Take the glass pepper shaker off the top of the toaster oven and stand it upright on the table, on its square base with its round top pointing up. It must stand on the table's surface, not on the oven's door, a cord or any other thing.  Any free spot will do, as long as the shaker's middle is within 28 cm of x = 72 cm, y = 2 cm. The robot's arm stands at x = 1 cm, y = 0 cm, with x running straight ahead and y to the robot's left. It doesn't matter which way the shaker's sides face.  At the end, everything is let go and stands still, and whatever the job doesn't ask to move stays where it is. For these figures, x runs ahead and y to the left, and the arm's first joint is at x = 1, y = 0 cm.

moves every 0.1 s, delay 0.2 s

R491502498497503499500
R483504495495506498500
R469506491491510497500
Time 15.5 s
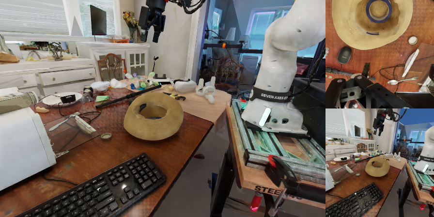C525 R485508408481598505459496409088e610410385

R457508488488513496500
R458508488488512495500
R455509487486513494500
R453509485485515494500
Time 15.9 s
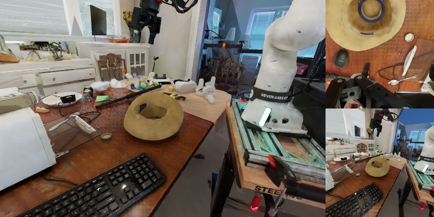C525 R479510407483598500451491413088e603410387

R460507487487513495500
R458507486487514494500
R456507484485515494500
R464505486487512494500
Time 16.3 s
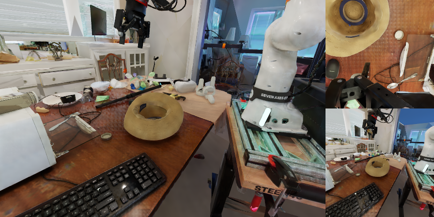C525 R467513404486598490439483422088e590411391

R461506486486513494500
R458507485485515494500
R466504487488512495500
R463506486487513494500
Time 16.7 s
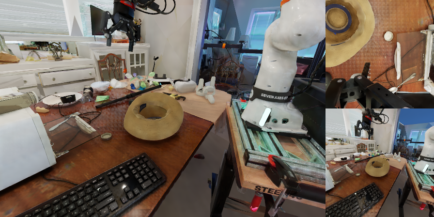C525 R457516400488597480429477433088e578414395

R460507484485515494500
R455507482482518493500
R452509481481519493500
R452510482481519493500
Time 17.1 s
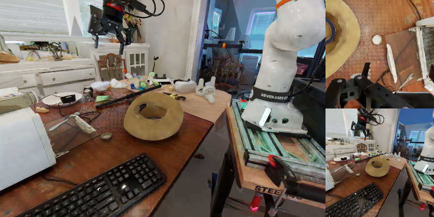C525 R447518396488595470419473447088e568419398

R452510482481519493500
R454510481481519493500
R455508481480519492500
R458508482480519492500
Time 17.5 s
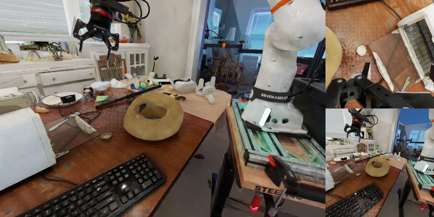C525 R435522391486589456410471469088e557426401

R459507483480519493500
R461507483480519493500
R462507483480519493500
R462507483481519494500
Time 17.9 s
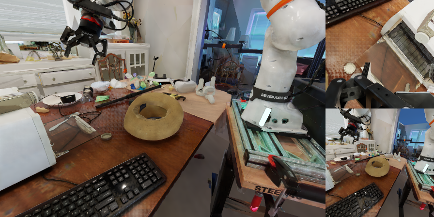C525 R424526386482581444404473492088e549434404

R462507484481520494500
R463507484481520494500
R465507484482520494500
R473504490486515496500
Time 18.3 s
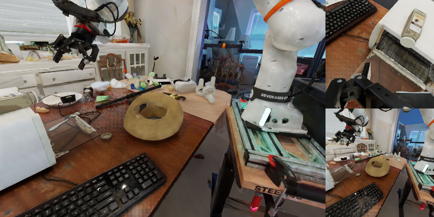C525 R415529381476572435403480515088e543441406

R476504491487514496500
R478502492488514496500
R480501492488513497500
R484500494491510498500
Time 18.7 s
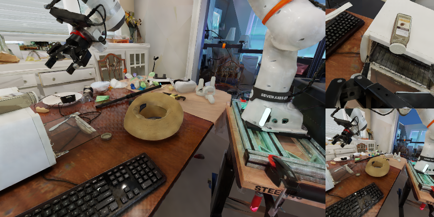C525 R408532377469564430406488531088e539446407

R486500495491509498500
R486500496492509498500
R486500496492509497500
R486500495492509497500
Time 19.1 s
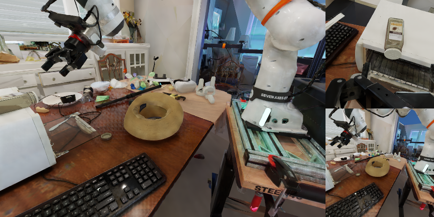C525 R405534374464559428409493540088e538448407

R486500495492509498500
R487500496492508498500
R490499498494506499500
R492498500496505499500
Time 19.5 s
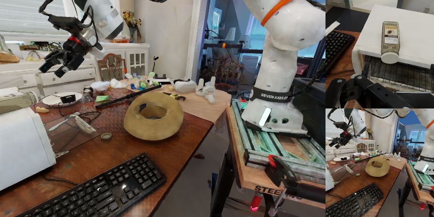C525 R403534373460556427412498547088e537449407

R493497501497504499500
R494496501497503500500
R495496500497503500500
R496497501
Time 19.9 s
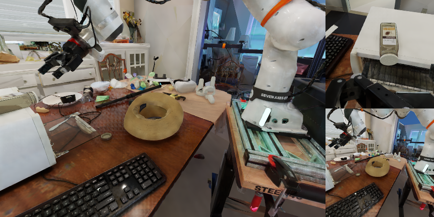C525 R402535372458554427413500549088e537450407

R497499501
hold
hold
hold
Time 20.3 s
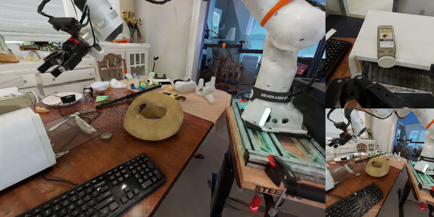C525 R401534372457553427414501551088e537450408

hold
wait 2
R497507488
R493513476
R489520465501499500500
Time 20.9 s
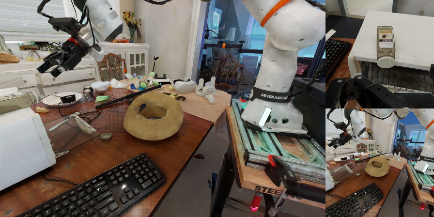C525 R401534372457553427414501551088e536451407

R485525459
R484524462
R482525463
R480525465
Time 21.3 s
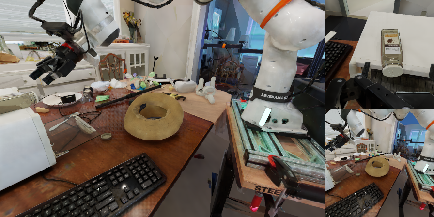C525 R398539363457552426414501551088e534454405

R482520472
R484518477
R485515482
R488511487
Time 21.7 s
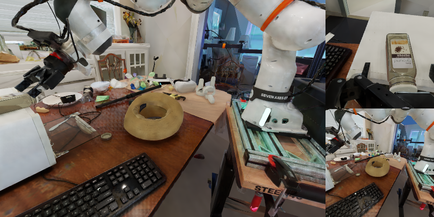C525 R394546352457552426414502551088e529461400

R490509491
R494506495502499500460
R496505497503498500460
R498504499503498499460
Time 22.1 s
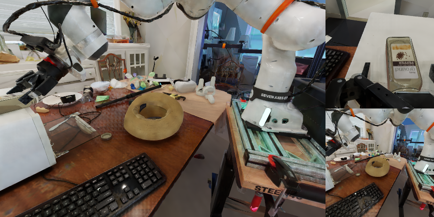C525 R391548348456551426414502552087e527466398

R500503498503498499460
R501503498503498499460
R502504497503498499460
R502503498502498499460
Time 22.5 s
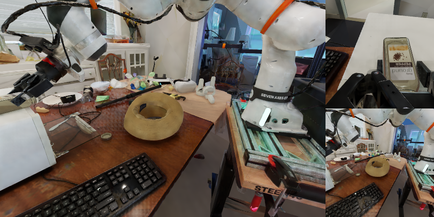C525 R390549348456551426415502552049e527468397

R502503499502498499460
R502503500501499500460
R502503500501499500460
R502503500
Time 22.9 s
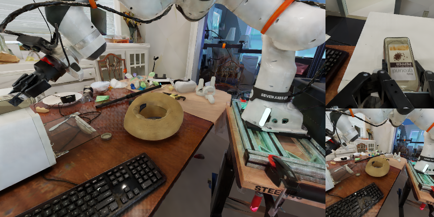C525 R390549348457553427414501551041e527468397

R502503500
R502503500
R502503500
R503488502
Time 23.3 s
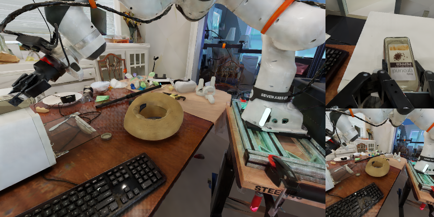C525 R390549348457553427414501551041e527467397

R504472504
R509455513
R513439521
R514445519
R515459514
R515476507
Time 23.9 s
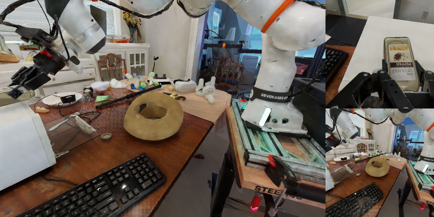C525 R390541351457553427413499550041e528464397

R513487502
R511491498
R508493497
R504495497
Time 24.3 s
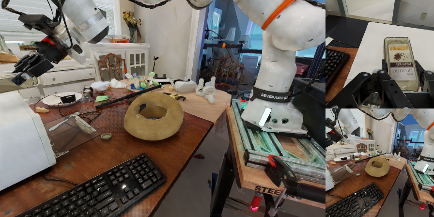C525 R392535354457554427414500550041e531458399

R501497498
hold
R497500501
R497500501
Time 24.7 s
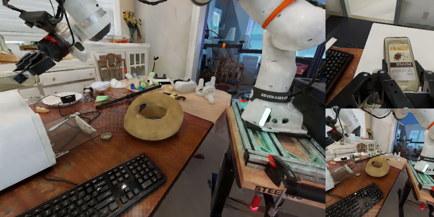C525 R394533353458554427413501550041e532455399

R496500500
R497500500
R497500499
R497500500
R497500500
R497500500
R497500500
R497500500
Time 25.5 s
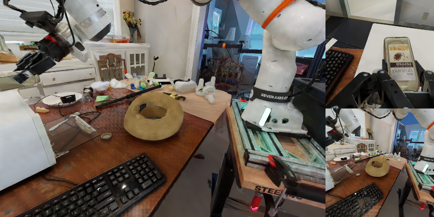C525 R394533353458553427413501550041e532455400

R497501500
R497501500
R497501500
R497501500
R497501500
R498501500
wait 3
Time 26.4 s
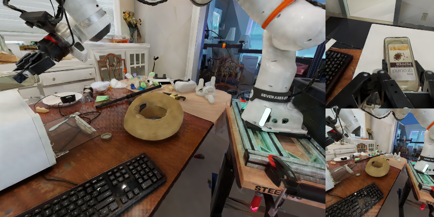C525 R394533353458553427414501550041e532455400

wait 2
R506500509503499499490
R512501519505498499490
R519502532509497499490
R527502542512495498490
R535502547514494497490
